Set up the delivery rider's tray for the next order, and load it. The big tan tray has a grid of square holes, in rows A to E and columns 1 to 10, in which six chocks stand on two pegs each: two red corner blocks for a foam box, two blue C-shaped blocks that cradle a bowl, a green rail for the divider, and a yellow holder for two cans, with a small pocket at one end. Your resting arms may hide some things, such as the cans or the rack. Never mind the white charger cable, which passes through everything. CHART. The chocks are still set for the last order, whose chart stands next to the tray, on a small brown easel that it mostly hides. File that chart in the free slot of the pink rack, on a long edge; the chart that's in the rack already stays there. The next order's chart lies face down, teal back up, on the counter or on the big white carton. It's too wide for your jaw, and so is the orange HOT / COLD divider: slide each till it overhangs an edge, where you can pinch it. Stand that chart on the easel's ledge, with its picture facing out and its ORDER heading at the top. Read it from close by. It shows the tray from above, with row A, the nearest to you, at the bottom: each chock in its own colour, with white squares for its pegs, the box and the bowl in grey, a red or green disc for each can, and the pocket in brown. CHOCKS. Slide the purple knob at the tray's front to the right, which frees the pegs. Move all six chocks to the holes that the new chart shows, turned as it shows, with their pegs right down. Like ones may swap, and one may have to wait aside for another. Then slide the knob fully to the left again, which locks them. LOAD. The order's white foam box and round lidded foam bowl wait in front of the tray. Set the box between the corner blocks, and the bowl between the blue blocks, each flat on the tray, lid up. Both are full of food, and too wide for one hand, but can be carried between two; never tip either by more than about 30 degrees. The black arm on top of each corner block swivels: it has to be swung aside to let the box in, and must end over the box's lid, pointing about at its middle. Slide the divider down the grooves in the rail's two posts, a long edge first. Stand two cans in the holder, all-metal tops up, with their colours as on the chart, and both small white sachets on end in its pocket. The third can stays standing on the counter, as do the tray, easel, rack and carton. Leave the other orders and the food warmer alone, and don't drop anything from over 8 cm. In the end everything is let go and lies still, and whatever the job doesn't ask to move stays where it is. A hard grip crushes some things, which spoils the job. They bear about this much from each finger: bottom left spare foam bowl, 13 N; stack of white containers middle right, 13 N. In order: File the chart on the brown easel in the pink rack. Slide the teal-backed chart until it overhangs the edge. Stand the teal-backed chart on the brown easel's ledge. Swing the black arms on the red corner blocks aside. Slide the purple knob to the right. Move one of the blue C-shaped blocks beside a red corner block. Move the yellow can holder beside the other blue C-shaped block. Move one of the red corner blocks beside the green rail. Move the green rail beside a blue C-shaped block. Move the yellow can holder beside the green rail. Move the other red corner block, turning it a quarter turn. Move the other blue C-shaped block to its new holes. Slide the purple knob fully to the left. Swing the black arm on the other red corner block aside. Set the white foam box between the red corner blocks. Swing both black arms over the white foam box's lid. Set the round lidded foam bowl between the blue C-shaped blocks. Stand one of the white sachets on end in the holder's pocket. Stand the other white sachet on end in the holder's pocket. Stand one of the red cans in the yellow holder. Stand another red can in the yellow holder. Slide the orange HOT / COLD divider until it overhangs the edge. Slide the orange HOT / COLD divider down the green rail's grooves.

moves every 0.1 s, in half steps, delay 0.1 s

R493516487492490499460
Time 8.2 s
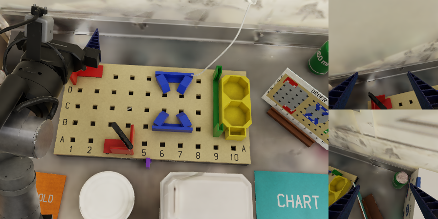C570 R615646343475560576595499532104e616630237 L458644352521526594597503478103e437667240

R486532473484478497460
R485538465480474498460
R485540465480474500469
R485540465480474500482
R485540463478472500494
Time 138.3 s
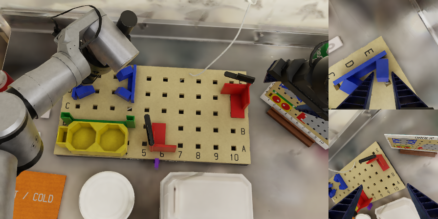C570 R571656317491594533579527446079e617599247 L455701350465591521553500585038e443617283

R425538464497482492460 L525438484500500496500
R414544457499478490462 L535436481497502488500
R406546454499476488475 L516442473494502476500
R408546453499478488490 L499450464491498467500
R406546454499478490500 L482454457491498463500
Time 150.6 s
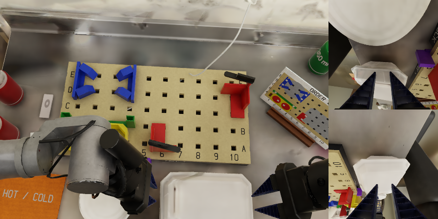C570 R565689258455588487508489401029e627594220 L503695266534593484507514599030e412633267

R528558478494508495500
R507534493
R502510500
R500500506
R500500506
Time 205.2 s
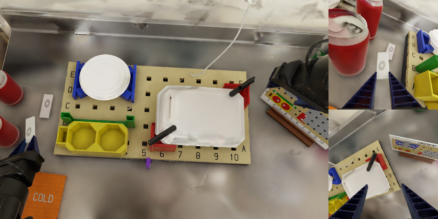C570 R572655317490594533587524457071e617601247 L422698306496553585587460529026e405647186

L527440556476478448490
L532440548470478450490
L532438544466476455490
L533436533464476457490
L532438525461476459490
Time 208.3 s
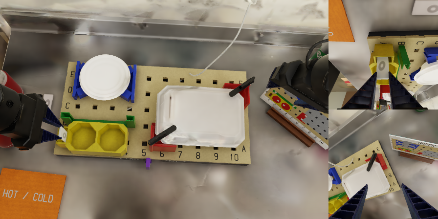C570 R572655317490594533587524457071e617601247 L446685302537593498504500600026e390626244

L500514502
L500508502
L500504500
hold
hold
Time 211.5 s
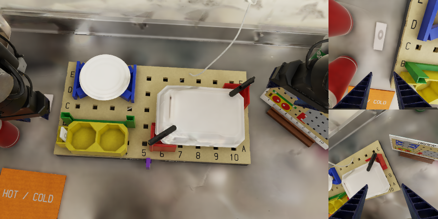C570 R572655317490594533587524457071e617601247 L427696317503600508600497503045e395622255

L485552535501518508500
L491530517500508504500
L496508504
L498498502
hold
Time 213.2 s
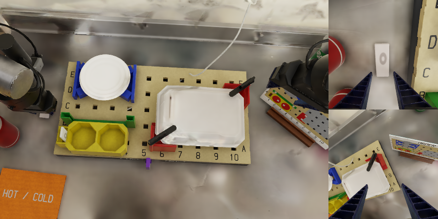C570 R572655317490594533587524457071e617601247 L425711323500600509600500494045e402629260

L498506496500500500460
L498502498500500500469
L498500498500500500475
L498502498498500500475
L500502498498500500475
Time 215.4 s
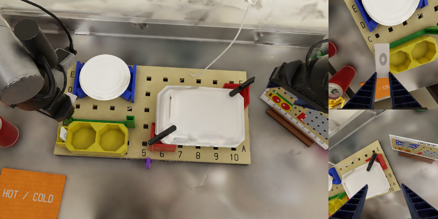C570 R572655317490594533587524457071e617601247 L451674306503600507588500452026e401611265

L581490455502540500490e524478526
L581490455502538500490e528472528
L577488458502538500490
L580490453500538500490
L578490453500538500490
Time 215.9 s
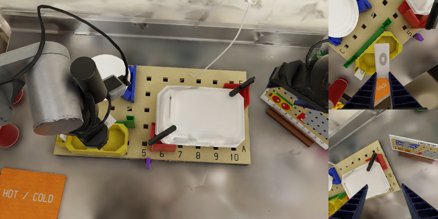C570 R572655317490594533587524457071e617601247 L471672295505600506566501425026e410609272

L580490453500538500490e553474534
L579490455500538500490e557464533
L579490457502538500490
L581492455500538500490
L578502453500538500490
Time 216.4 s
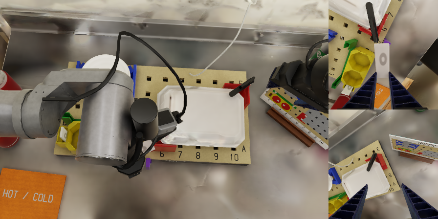C570 R572655317490594533587524457071e617601247 L492670282507600503536500407026e426606281

L577512456500538500490e574482520
L573540460500536500490e569492514
L567560464502532500490
L550584470500524500490
L536596477498516500490
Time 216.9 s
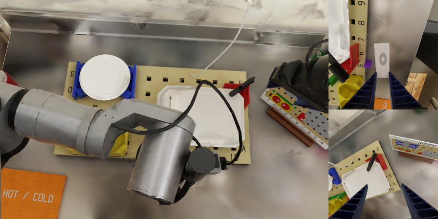C570 R572655317490594533587524457071e617601247 L510682272508600501507501400026e443610284

L519604482498510500490
L513604487498506500490
L505590492
L502572496
L500538500
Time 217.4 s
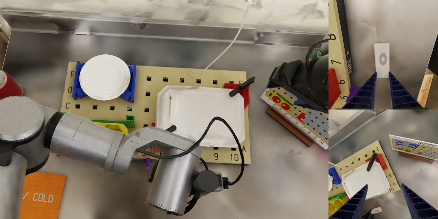C570 R572655317490594533587524457071e617601247 L513706270508600500502500400026e449622282

L500512500
L504498502
L504498502
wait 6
L500506500
L500512502
L498516500
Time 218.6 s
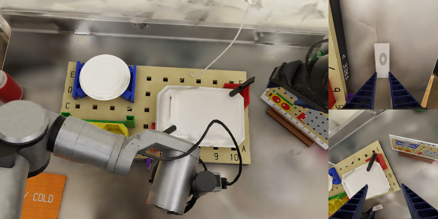C570 R572655317490594533587524457071e617601247 L514709270508600500502500400026e449624282

L498512500
L498512498
L498516498
L496512498
L496506498
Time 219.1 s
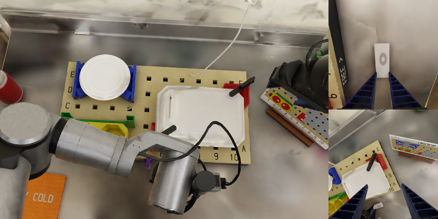C570 R572655317490594533587524457071e617601247 L514711270508600500502500400026e449626281

hold
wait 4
L498502498500502500514
L498500498500502500512
L498500498500500500510
hold
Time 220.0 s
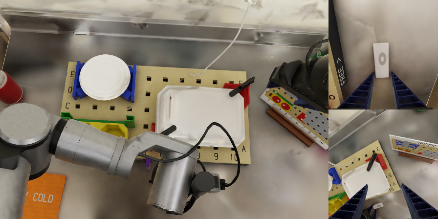C570 R572655317490594533587524457071e617601247 L513712270508600500501500400036e449626281

hold
hold
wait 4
R485500483497510508475 L498474502
R469498466491518517475 L496446502
R464520457488522519486 L495416508502498498500
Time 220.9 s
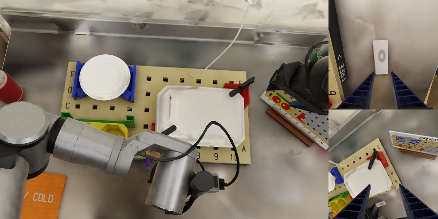C570 R569655314486594530582528450048e618602246 L512707270507600500502500400037e447622282

R462540455488526521500 L491400513502496500500
R462552449486526521500 L473402532504490500500
R462552449484524521500 L458410546506482498500
R462554449482524522500 L437430559508476497500
R462552451482526520500 L431446566508474497500
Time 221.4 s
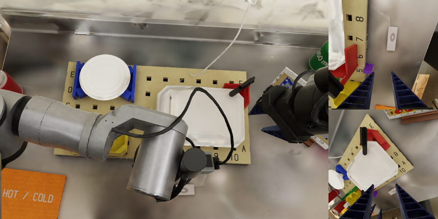C570 R558666302473594522561534428046e621606240 L503684279508600504514503401037e436610283

R462552449481526518500 L421466569508472497500
R460554449481524518500 L419476571508470495500
R460556447479524518500 L417480571506470496500
R458554447477524518500 L419480571506470496500
R458554447477524518500 L418482573506468496500
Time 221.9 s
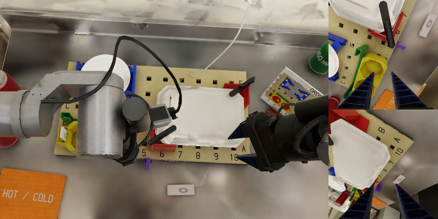C570 R547680290462591514535528411046e622612235 L481677298508599513541509409037e416603276

R458554447477524518500 L418482573508468495500
R458554447475524516500 L418480573507468493500
R458552447475524516500 L418480573507470493500
R458556447475522516500 L416482575507470491500e463500469
R460562447473522514500e488558477 L418482575505470492500e470502472
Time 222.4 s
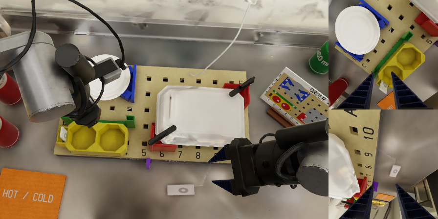C570 R536693277450587505511512401046e622622231 L459673317509597522564511424037e403600268

R471564460479518510500e484558479 L416482575505468492500
R480562472485514507500 L418480575507468491500
R491536485490508503500 L416480575507468491500
R497512492 L416480575507468489500
L427482564507474489500
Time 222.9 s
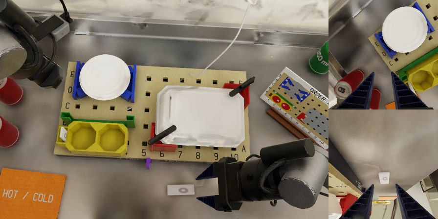C570 R531704271446584500500500400046e619631228 L437668336509595530583510445037e399599263

L440486551505478492500
L470492529502488496500
L495498510
L506498502
hold
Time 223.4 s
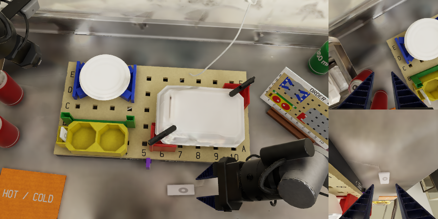C570 R531704271446584500500500400046e619632228 L430667343508594533588508454037e399599263

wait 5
R490512501
R482520501500498500500
R480520500
R490510501
R492508499
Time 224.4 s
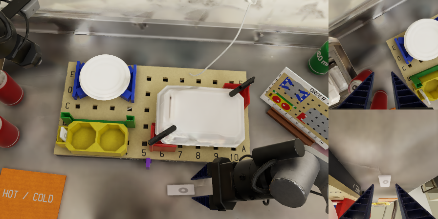C570 R528708271446584499501500400046e617635229 L430666343509594533588508454037e399599263

R492510501
R490512499
R490512501
R494506500
R498506500
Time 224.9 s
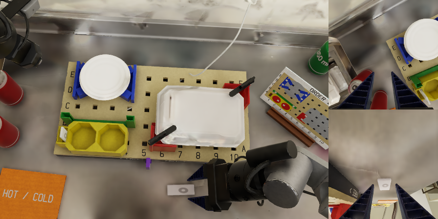C570 R526710271446584499501500400046e615637230 L430666343509594533588508454037e399599263

R500512502
R498510500
R500504498500498500460
R500500498500498500460
R502500498500500500468
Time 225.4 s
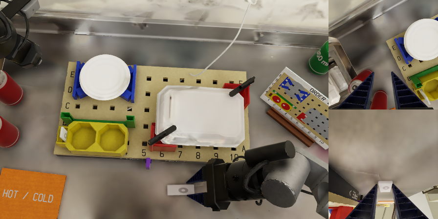C570 R526712271446584499502500400026e615637230 L430666343509594533588508454037e399599263

R502500498500500500474
R500502500500500500475
R502500500500500500475
R502500500
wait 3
R500476500
R500450500
R485420507510488503490
R473406512518476505490
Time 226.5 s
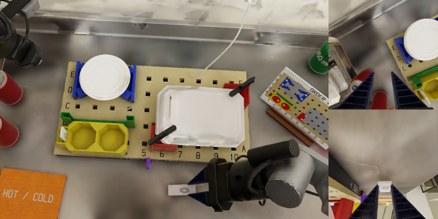C570 R525703271446584499505501400026e615635232 L430666343509594533588508454037e399599263

R453414520529460508490
R440428525537450509490
R432444526539448511490
R434456525541448511490
R436466525541448509490
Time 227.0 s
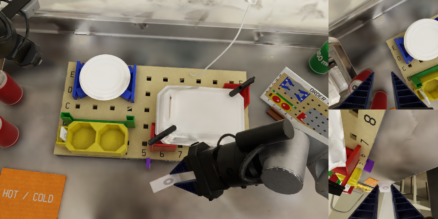C570 R511686277439579500544534417026e611633243 L430666343509594533588508454037e399599263

R434470525541448509490
R434474525543450509490e449520544
R436476525543452509490e449518540
R434474525543452511490
R436474525545452508490
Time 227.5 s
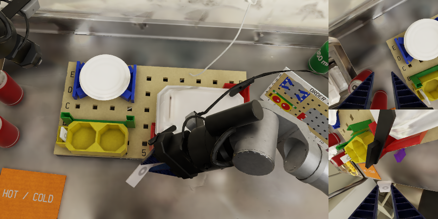C570 R494680283433574501569563465026e599637255 L430666343509594533588508454037e399599263

R436474525545454508490
R434474525547454508490
R434476525547456508490
R434476523547456508490
R436476523549456508490
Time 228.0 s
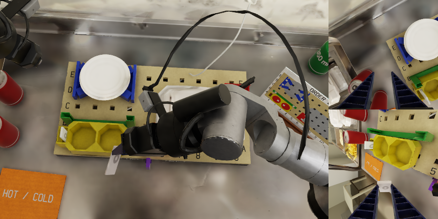C570 R478674289427568502566570526026e586636264 L430666343509594533588508454037e399599263

R434474523549456508490
R434474523551458508490
R434476523551460508490
R436476523551460508490
R436476523551460508490
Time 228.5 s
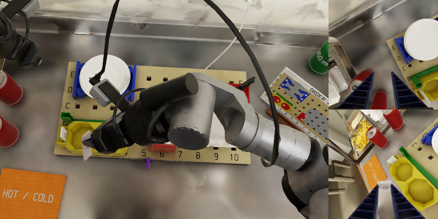C570 R461668295421562503540549577026e574633270 L430666343509594533588508454037e399599263

R436476523553462506490
R434478523553464506490
R438492521551464506490e450502506
R442508521549468506490e454508500
R463522513529482506490
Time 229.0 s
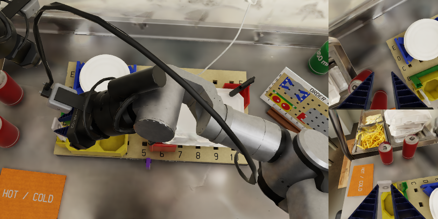C570 R445665302417555503508505600026e563632272 L430666343509594533588508454037e399599263

R484536503512492501490
R494542500
R496542496
R498524498
R498506496
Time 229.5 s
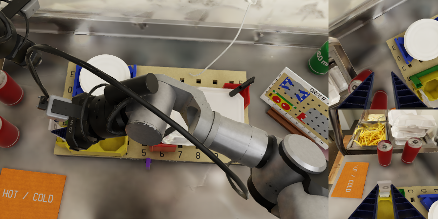C570 R444674302417555504504500600026e560636271 L430666343509594533588508454037e399599263

R496498498
R496498498
R496498496
R496496496
R498498498
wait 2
R500512500
R500524500
R502528500
R502524502
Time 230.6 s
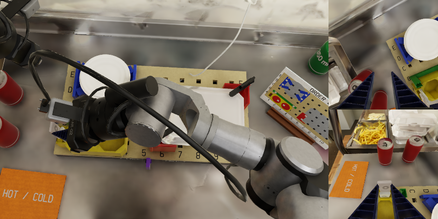C570 R443677302416554503504500600026e560637270 L430666343509594533588508454037e399599263

R502522502
R502524500
R502526500e504496502
R504526500e504494504
R506522505
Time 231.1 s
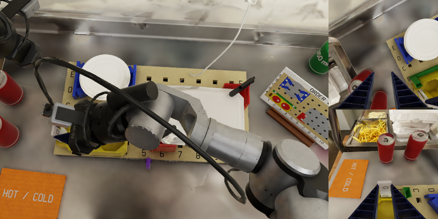C570 R443682302416554503504500600026e560638269 L430666343509594533588508454037e399599263

R504518506
R504516502
R502518500
R500520500
R500520500
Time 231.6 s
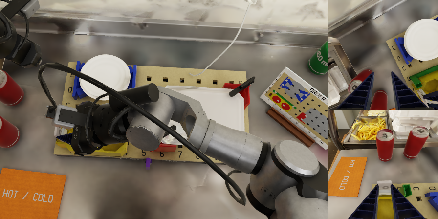C570 R443685302416554504504500600026e559639269 L430666343509594533588508454037e399599263

R506518500
R508516499e504492504
R508516499e504492506
R508516499
R508516499
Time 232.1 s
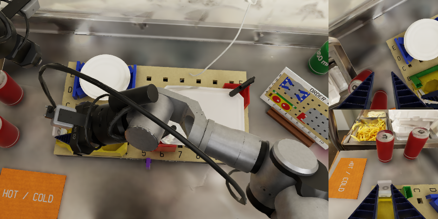C570 R442685302415553504504500600026e559638269 L430666343509594533588508454037e399599263

R508516499
R510516499
R510516499
R508516499
R508516499
R510516499
R510514499
R508514499
R504508500500500498490
R500500500
R500502500500500500515
R502502500500500500515
R502504500500500500512
hold
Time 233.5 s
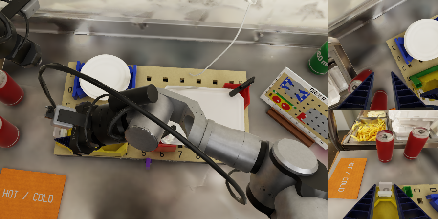C570 R442685302415553504504500600039e559638269 L430666343509594533588508454037e399599263

hold
hold
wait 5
R518482501 L484510477490504505540
R536464499 L466518455481506512540
R560462503487512493500 L449526436473506516537
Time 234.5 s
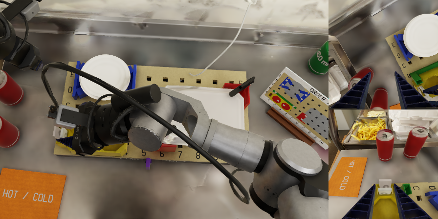C570 R446682302416553504505500600039e564636270 L427668338506596526587508451070e398599263

R579468506475524488500 L444530426469508519518
R593470510471530486500 L442532423467510519507
R597472512469534485500 L443530422467510517500
R599472512471536484500 L442530423465508515500
R599470512471536486500 L439532421465508515500
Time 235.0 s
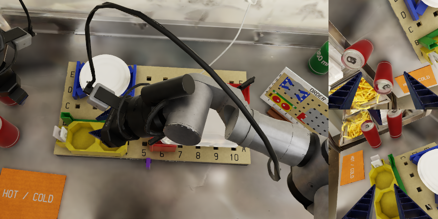C570 R471677305426566511536526590039e580629270 L412675319491600497580505441088e398600263

R599472512473538486500 L450530430469508513500
R599472514475540486500e551476486 L457526439473506512500
R599472510475542488500e549478482 L475516468485504507500
R601474512475544490500 L491508489
R603474512477544490500 Le502486500
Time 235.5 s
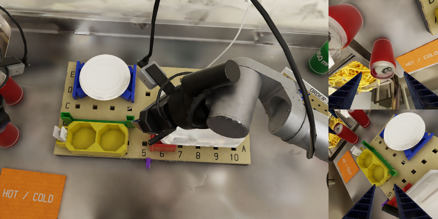C570 R498671308440578518570540559039e594621266 L404680307483597480577500436088e399601264

R603474512477544490500 Le502482500
R601476512479546490500 L496498500
R601476514481548490500
R601474514483548489500
R601472514485548491500
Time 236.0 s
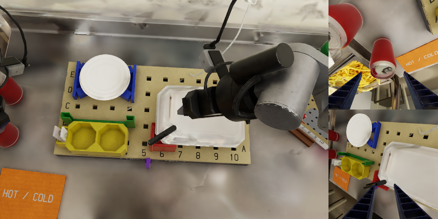C570 R525665311458587524590540514039e606612260 L403680307483596480577500436088e399600264

R601472514487548493500e534478469
R603474514489550493500e530480469
R603476514491552493500 Le502484500
R605476513491552493500 Le502482500
R603476512494552495500
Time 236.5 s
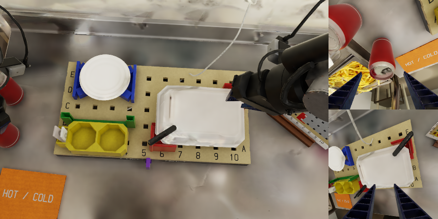C570 R553659315476592530588534467039e614605252 L403680307483596480577500436088e399599264

R603476514494552495500
R587480511496542494500
R569482508500534496500
R537488505502518498500
R512496501
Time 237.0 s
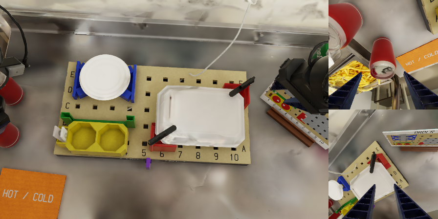C570 R572655317490594533572529438039e618599246 L403680307483596480577500436088e399598264

hold
hold
hold
L498516496
L493534493
L491542489
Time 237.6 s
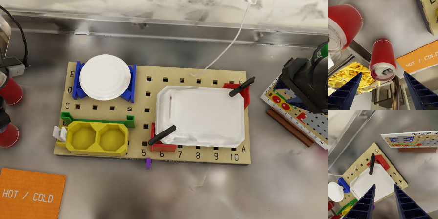C570 R572655317490594533572529438039e618599245 L403683307483597480577500436088e399598264

L493536491
L495528492
L495520492
L498518494
L498518496
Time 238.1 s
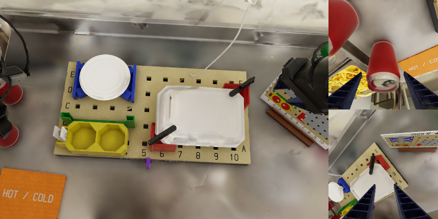C570 R572655317490594533572529438039e618599245 L402689305483597480577500436088e399601263

L498518494
L496516494
L498516494
L498514496
L500508496500500500460
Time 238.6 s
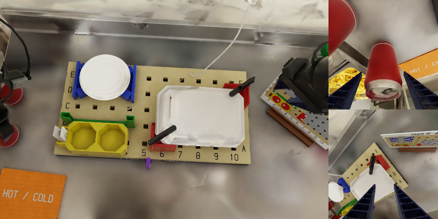C570 R572655317490594533572529438039e618599245 L401693305483597480577500436088e398602263

L500504498500500500460
L500502498500500500460
L500502498500500500460
L500502498500500500460
L500502498498500500460
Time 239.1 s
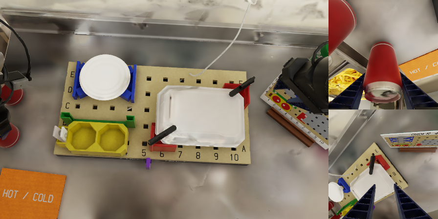C570 R572655317490594533572529438039e618599245 L401693304484597480577500436066e398602263

hold
hold
hold
hold
L500478498
L502452498
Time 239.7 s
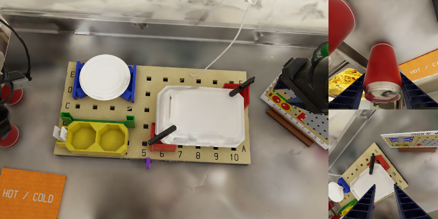C570 R572655317490594533572529438039e618599245 L401692304483596479577499437066e398601263

L534432501502510500490
L567428505504520500490
L584428501502526498490
L582424499502526500490
L584424501502526500490
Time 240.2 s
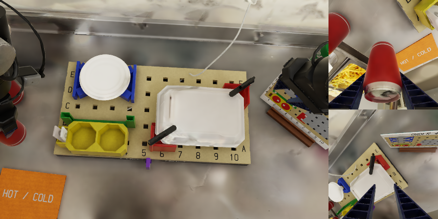C570 R572655317490594533572529438039e618599245 L415675302480596482567500426066e400595264

L588424501502526498490
L586424499502526498490
L584424499502526500490e542452523
L586428499502526500490e550448524
L584430501502526502490
